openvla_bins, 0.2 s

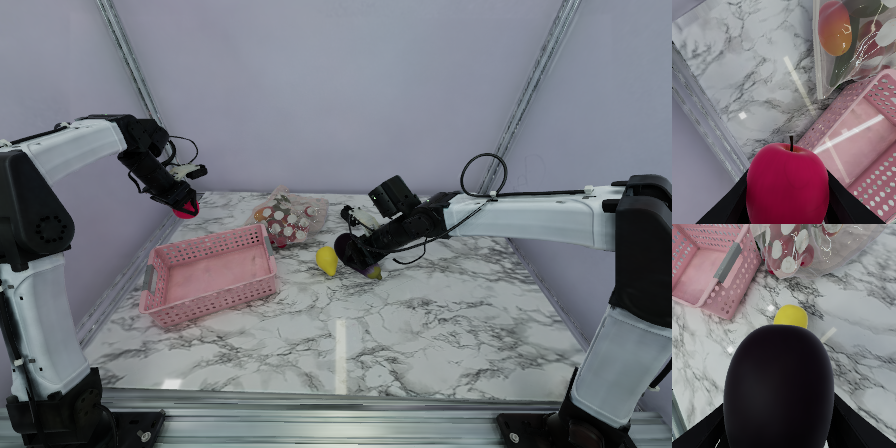R 47 78 618, -55 41 72, 67 -29 68, 64. L -406 -42 685, 13 57 81, 88 31 -35, 56. Camera 574, 2 -76 -65

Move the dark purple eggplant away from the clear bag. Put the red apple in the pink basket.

123 143 118 128 123 124 163 129 135 118 123 138 137 138
